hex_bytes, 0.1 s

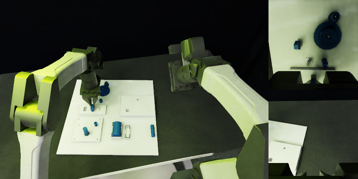R 165 546 471, -12 77 62, 98 1 18, 30. L -176 660 478, -3 99 14, 100 3 -1, 10. Camera 703, 0 76 65, 100 0 0

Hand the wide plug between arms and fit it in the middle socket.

80080080080080080098E8017FF810800800800FFF
